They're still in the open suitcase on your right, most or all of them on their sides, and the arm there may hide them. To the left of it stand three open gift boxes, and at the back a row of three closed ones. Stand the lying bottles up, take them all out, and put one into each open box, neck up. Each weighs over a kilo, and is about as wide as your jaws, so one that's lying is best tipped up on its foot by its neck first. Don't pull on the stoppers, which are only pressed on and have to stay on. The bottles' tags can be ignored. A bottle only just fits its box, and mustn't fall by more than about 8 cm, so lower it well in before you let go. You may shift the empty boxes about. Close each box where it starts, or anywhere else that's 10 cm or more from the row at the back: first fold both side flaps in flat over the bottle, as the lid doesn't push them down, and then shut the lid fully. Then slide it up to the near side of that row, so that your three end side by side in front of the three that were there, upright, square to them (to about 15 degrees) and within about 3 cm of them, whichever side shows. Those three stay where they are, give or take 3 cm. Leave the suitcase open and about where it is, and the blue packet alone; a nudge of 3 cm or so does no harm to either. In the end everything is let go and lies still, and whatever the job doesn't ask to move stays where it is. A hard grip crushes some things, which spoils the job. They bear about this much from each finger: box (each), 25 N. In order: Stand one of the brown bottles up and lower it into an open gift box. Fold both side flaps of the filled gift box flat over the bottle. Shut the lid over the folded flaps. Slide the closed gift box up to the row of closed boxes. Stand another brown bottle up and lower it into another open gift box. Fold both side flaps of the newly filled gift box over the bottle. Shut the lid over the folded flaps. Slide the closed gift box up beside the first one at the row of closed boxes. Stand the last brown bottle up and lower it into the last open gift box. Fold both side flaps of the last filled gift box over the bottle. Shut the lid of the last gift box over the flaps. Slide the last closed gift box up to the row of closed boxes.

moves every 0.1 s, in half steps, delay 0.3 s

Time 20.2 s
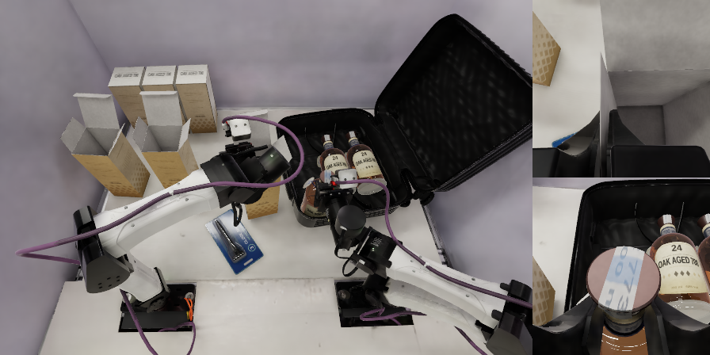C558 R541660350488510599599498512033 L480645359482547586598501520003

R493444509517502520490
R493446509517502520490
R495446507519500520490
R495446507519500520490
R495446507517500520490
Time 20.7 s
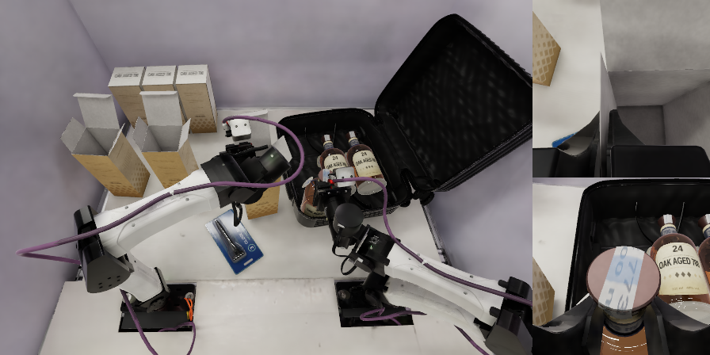C558 R540660351489511599599497512033 L480645359481547586598501520003

R495448507517500520490
R495448507517500520490
R495448505517502520490
R495448505517502520490
R495450505517500520490
R495450505517502520490
R495452505517500520490
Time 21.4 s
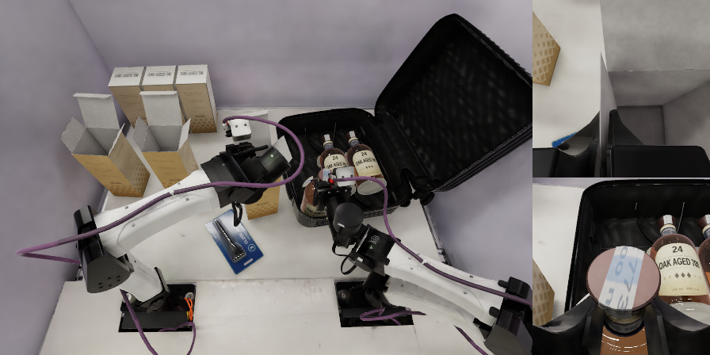C558 R540659351489511599599497512033 L480645359482547586598501520003

R495452505516500518490
R497454504514502518490
R494456503514500518490
R494456503514500518490
R497458504514500518490
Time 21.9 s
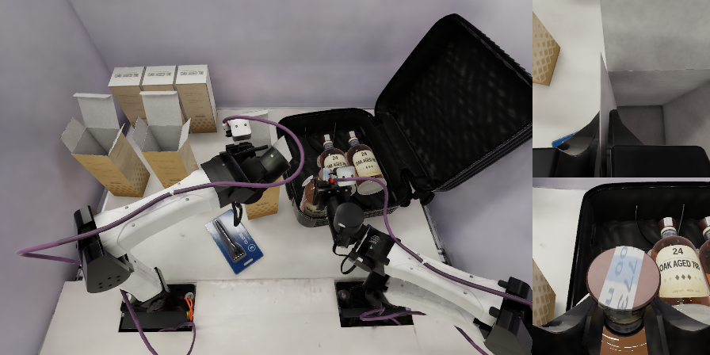C558 R540659351489510599599498512033 L480645359482547586598501520003

R497460504514502516490
R495462505512500517490
R493464505512500517490
R495464505512500517490
R492468503512500515490
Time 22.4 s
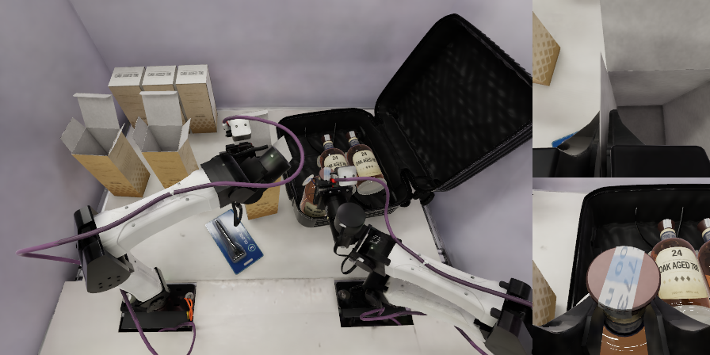C558 R540658351489509599599498511033 L480645359482547586598501520003

R492468503512500515490
R495468505512500515490
R493468505512500515490
R493468505512498515490
R493468505512498515490
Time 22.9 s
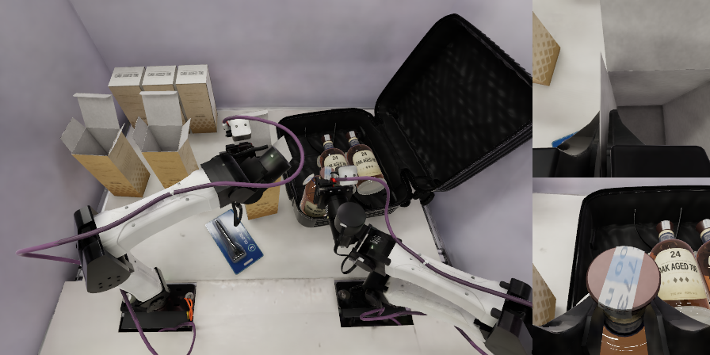C558 R540657351490509599599499511033 L480645359482547586598501520003

R493468505512498515490
R490468503512498515490
R490468503512498515490
R492468503512498515490
R493462505512498515490 L500506500
R493456505512500515490 L500512500
R493436505512498515490 L500524500
R493418505510498515490 L500530500
R495400507510500513490 L500520502502500498515
R495390507508498513490 L502506502501500496515
R499392504507498511490 L502496502501500496512
R501398504505498507490 L500496500
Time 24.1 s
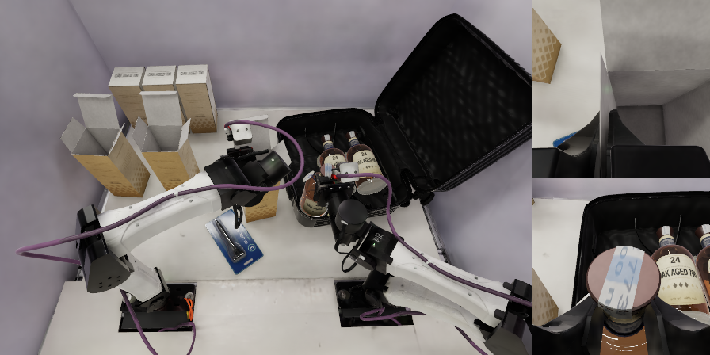C558 R540652352489508599599500511033 L480649359481548586598503520004

R501408504503498506490 L496480499503500494500
R499414504 L496466499507500489500
R497414506 L490440497510498481500
R493412507498498502490 L483416496515498474500
R491410505 L471418494515496476500
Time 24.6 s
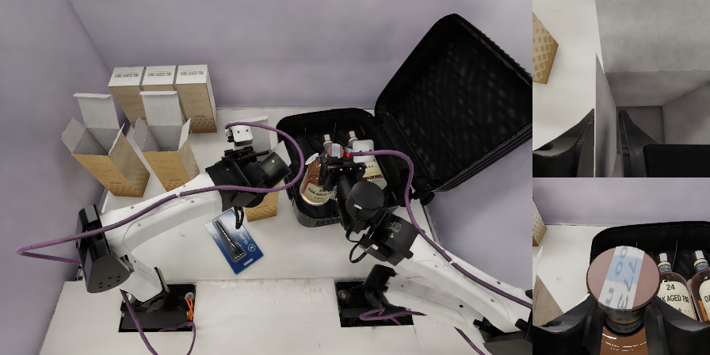C558 R540632353489504599599503510033 L481650359481547586598502520018

R490408503 L459430491513496478500
R490432503 L463452495508494485500
R490434501 L463464497507494489500
R490434501 L460474499505494491500
R488442504 L460480499503494494500
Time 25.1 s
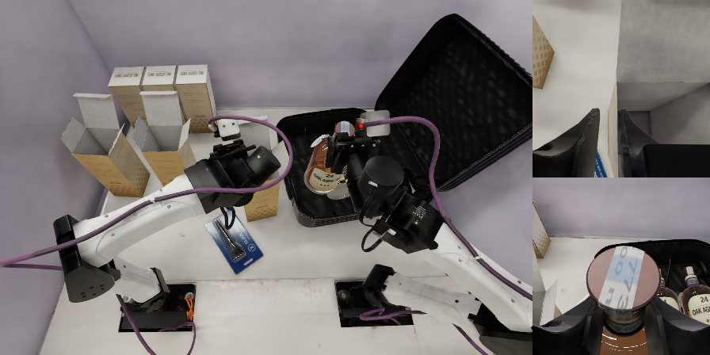C558 R541613353490505599599503510033 L478640358486543589597489520018

R490420503 L469458498509496491500
R490404501501498506490 L485438496515500488500
R484400500501498506490 L498438482520510499500
R480402501501498506490 L506436467525516509500
R468426502499498506490 L508438453531522520500
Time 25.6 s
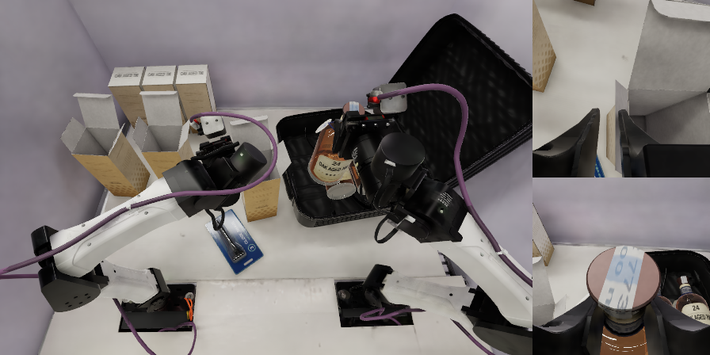C558 R541599352490506599599502510033 L473634356488541591596483521018

R458452505 L503450449534524528500
R441482514494500501490 L496458456534524530500
R430504517494500501490 L491458463534526526500
R420518518494500501490 L484454470531528518500
R416522519494500503490 L480454472530532510500
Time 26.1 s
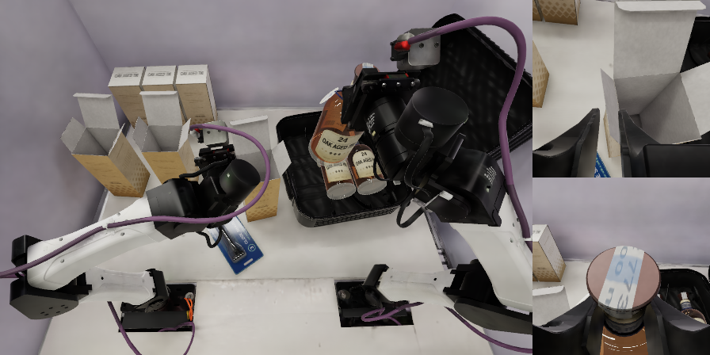C558 R539578351489503599599504511033 L477627348501528596599489502018

R418518519 L477458477525538505500
R421512516499502506490 L481464476522548499500
R425508516499504508490 L485468478520554497500
R427504515501504508490 L487474477518558496500
R427502515501506510490 L489480477516560498500
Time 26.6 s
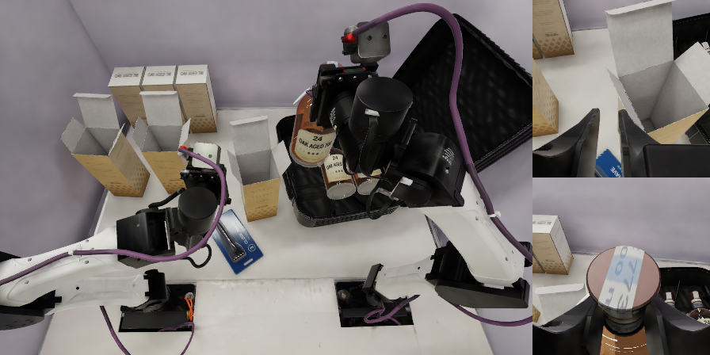C558 R524581354487508599599500513033 L473622341519513597598499481018

R429506513501506508490 L493482475516564498500
R429506513501506508490 L500490470516570500500
R433506511501506508490 L507498463514570502500
R453506508501506508490 L521502461509562505500
R461504507501506506490 L533502455507564505500
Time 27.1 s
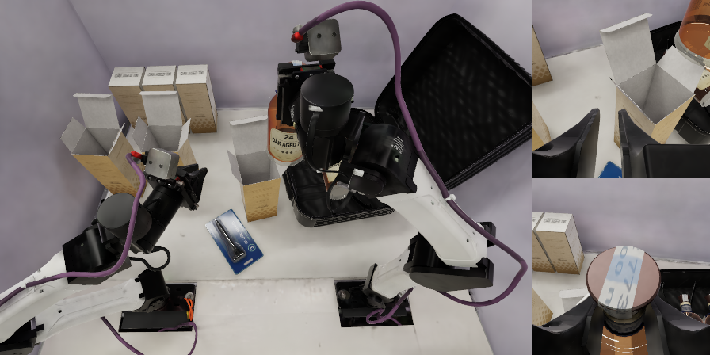C558 R510582356486509599599500514033 L464616338544500590590496456018

R471504506501506506490 L533504455506560503500
R474500505501508506490 L519500461506552501500
R476504503501506504490 L519498459506548499500
R482508500500506502490 L527492460506544499500
R488512500 L521490463508542497500
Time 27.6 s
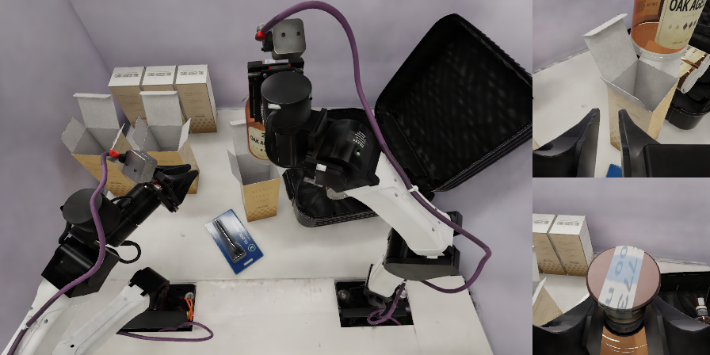C558 R500582358485508599599501515033 L460616336563496577577500437018

R496510499 L514488466507540495500
R500508498 L504486469507538493500
R502506498 L504484467507540495500
R500506498 L510484464507540495500
R500506498 L514488468506534497500
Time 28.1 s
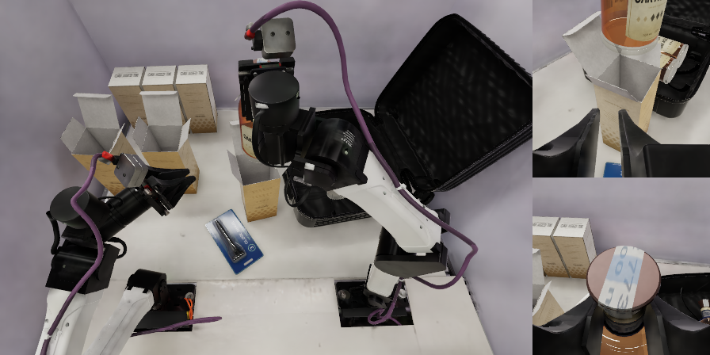C558 R497582358486508599599502514033 L460616333575495566566502425018

R498506498 L517494476502526498500
R496506501 L514498484498518498500
R496506501 L507502493496510499500
R494506503 L504504498496508499500
R494506503 L502504502496504499500
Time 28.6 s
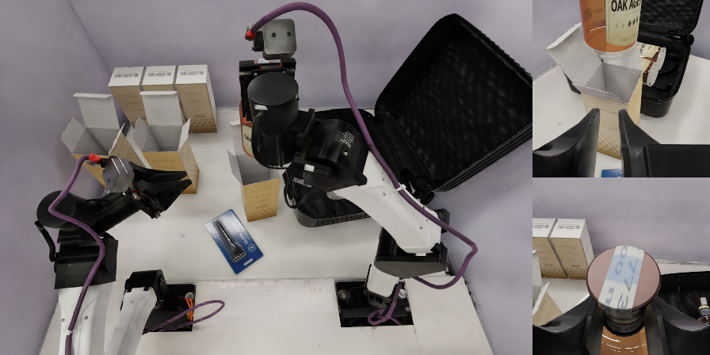C558 R498582358488507599599502512033 L460613329584490554555505416018

R496506502 L498504502
R496506502 L498502502
R496502502
R500494500
R502490500
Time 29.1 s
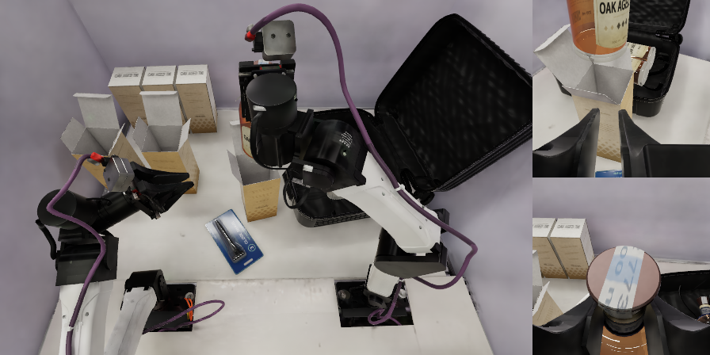C558 R497583358488508599599502512033 L461614328586490550550503414018

R502490500
R502490500
R494498499499494504490
R484506500494490503490
R479500507495488509490
R473492512496488513490
R476492513500492514490
R482496514500494516490
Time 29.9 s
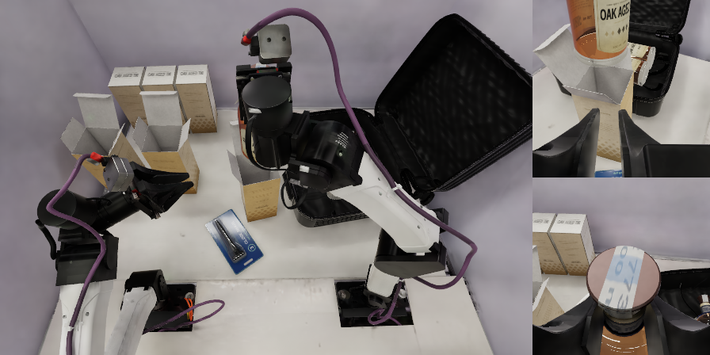C558 R496585358487510599599501513033 L461614328586490550550503414018

R491510511502498512490
R495520511501500510490
R501520506503500510490
R512502498506500513490
R524478495509500521490
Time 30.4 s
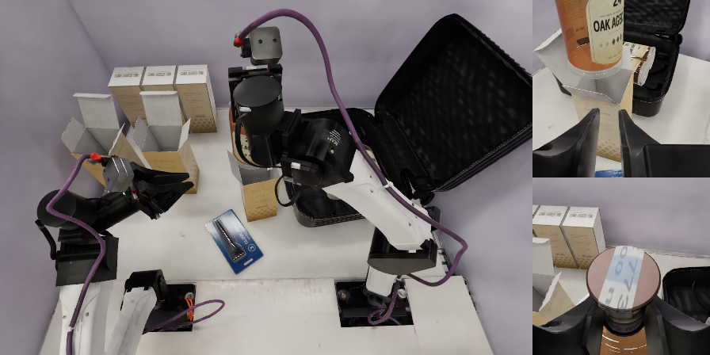C558 R491589359482513598598503517033 L461614328586490550550503414018

R531462492511502525490
R531462492511502525490
R528470496511504521490
R522478499509504519490
R518486500508504515490
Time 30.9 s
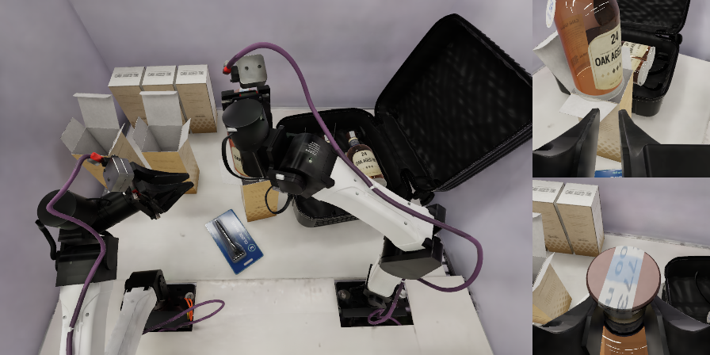C558 R489600360481517597598499519033 L461614328586490550551503414018

R518494500508502513490
R516500500505502509490
R516500502505504505490
R513506504
R511512505502504500490
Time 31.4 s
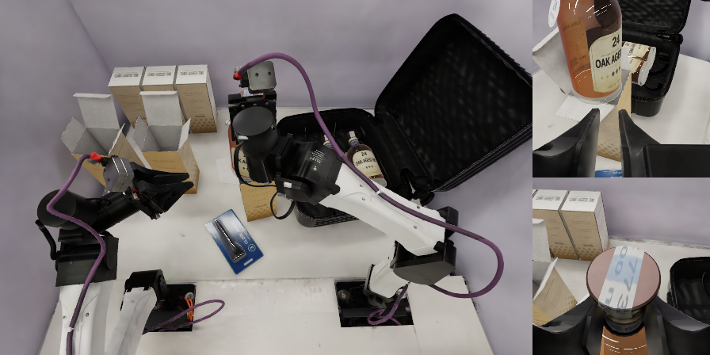C558 R490601359481513597598505519033 L461614328586490550551503414018

R512518502
R512522502499502494490
R512524502497502490490
R513522504497502490490
R511520505497502490490
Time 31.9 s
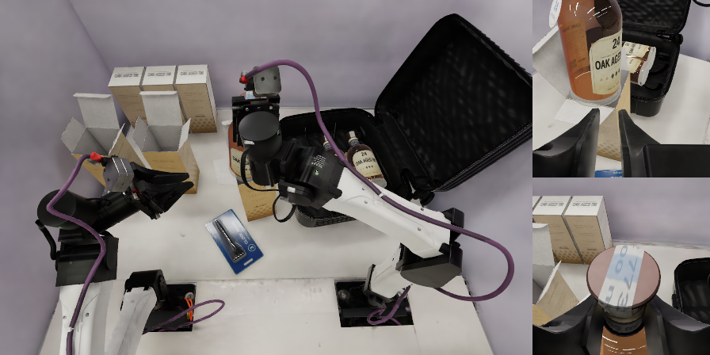C558 R491602359480510597598509519033 L461614328586490550551503414018

R511520505497502490490
R511520505496502488490
R511520505496502488490
R511520505497502490490
R510520503497502490490
R508520503498502488490
R502518502498502488490
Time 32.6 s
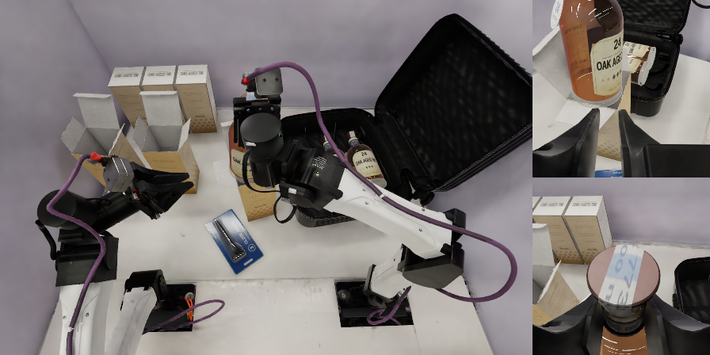C558 R491602359480510598598509519033 L461614328586490550551503414018

R498518502498500488490
R496518502498500488490
R496518502498500488490
R496518502496500488490
R498518502497500490490
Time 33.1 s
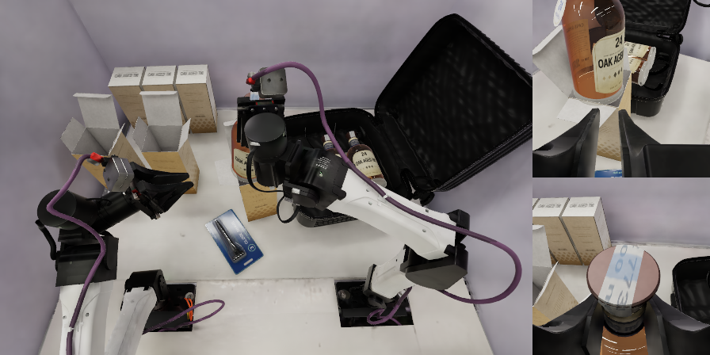C558 R492602359481510598598510518033 L461614328586490550551503414018

R498518500497500490490
R496518501497500490490
R498518500497500490490
R498518500497500490490
R496512501497500490490
R496508501497500492490
R496498501497500492490
R496488501497500492490
R496478501497500492490
R496470499
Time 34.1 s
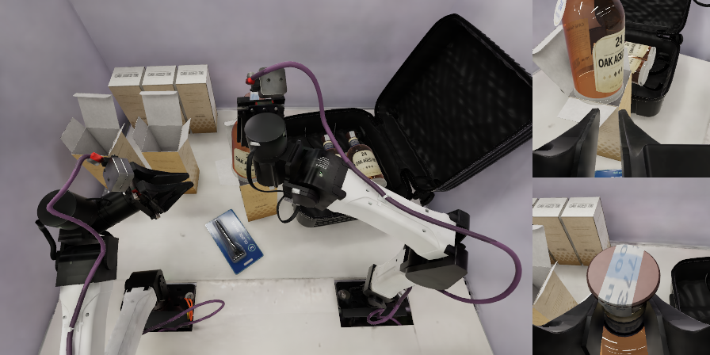C558 R493602359481510598598509518033 L461614328586490550551503414018

R499462496
R499454494
R501446492501498506490
R503438490501498510490
R505440489504498514490
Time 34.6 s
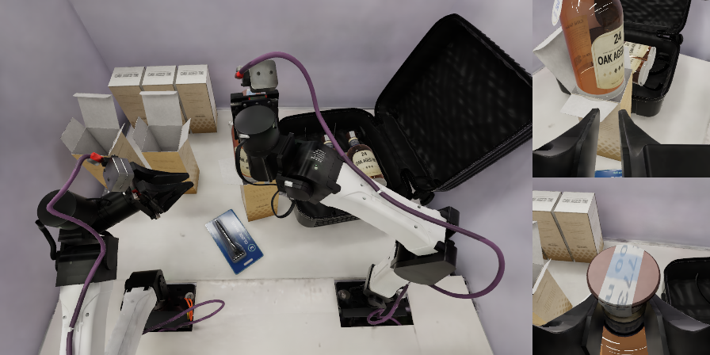C558 R492601360483513598599502517033 L461614328586490550551503414018

R507434489507498523490
R509420489511498535490
R511418491513500535490
R511418489513500535490
R511418489513500535490
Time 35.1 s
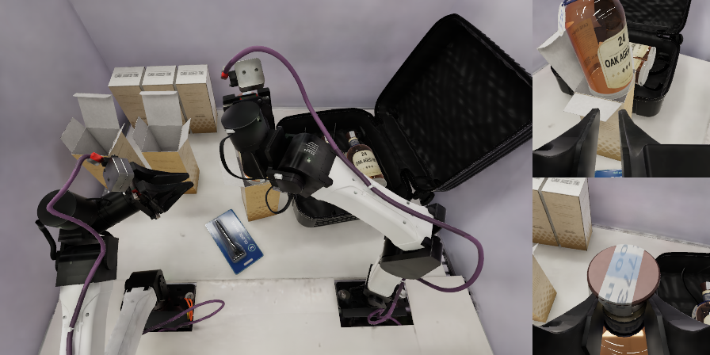C558 R491604361485520597598491517033 L461614328586490550551503414018

R511418491513500535490
R511422491513500535490
R507428493510500533490
R505442493510500529490
R505452495507500525490
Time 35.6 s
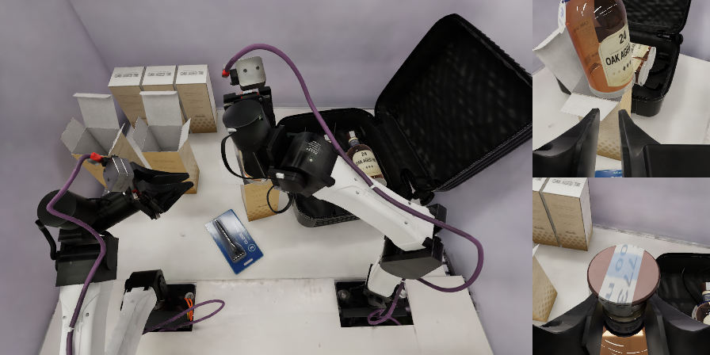C558 R491602360484519597598492518033 L461614328586490550551503414018

R501466496507500521490
R501474496506500515490
R500478498504500514490
R498484498503500510490
R494490501503500508490
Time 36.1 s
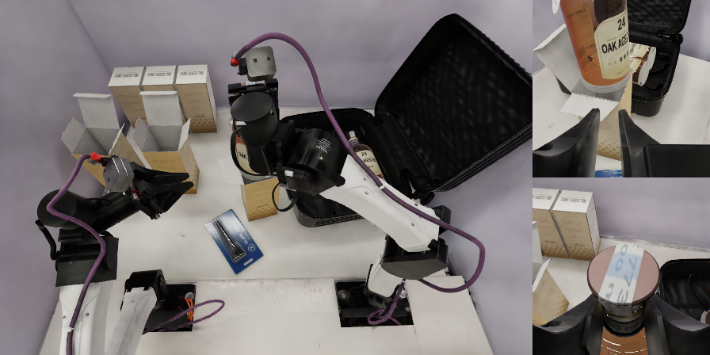C558 R492596360483515597598500517033 L461614328586490550551503414018

R492494503503500506490
R492494503503500506490
R492494503503500506490
R492494503503500506490
R492494503503500506490
R492494503503500506490
R495494505503500506490
R494494503503500506490
R494494503503500506490
R493496507503502506490
R493498511503502506490
R494504519502504504490
R495508527500506502490
R494514531500508502490
R490518534500508500490
R486524532500506498490
R482530531498506496490
R474536530497504494490
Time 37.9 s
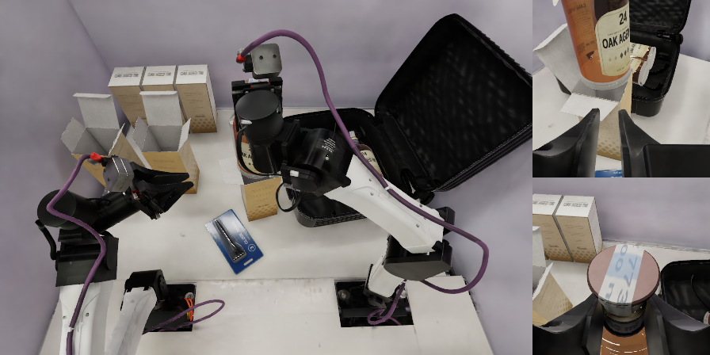C558 R493594360483514597599502517033 L461614328586490550551503414018

R469542528497504492490
R467546528497504492490
R469544528497504492490
R471542526497504492490
R473542526497504492490
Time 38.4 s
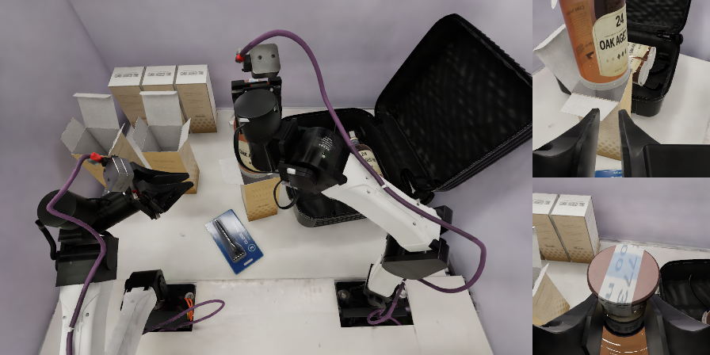C558 R493596361484515598599501516033 L461614328586490550551503414018

R473546526497504492490
R473546524497502490490
R475546523497502492490
R475542523497502492490
R475540523497502492490
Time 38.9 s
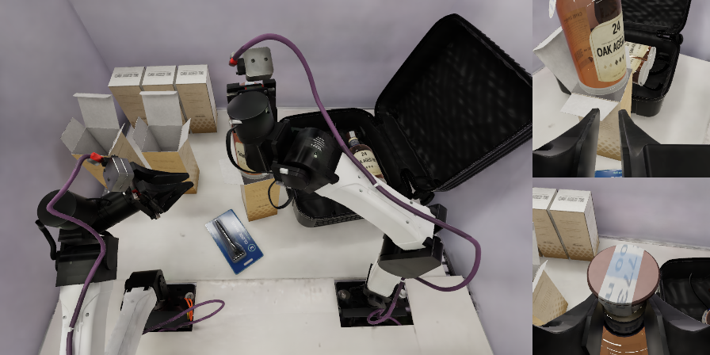C558 R491598362484516597599499516033 L461614328586490550551503414018

R477534521497502494490
R479532521497502494490
R479532521497502494490
R479532521497502494490
R481528521497502494490
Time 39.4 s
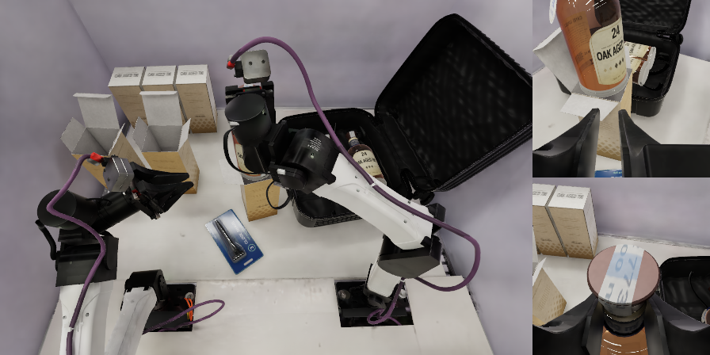C558 R491600362485517597599498516033 L461614328586490550551503414018

R488518516
R495506509
R504488499
R509478493505500505490
R509476493505500505490
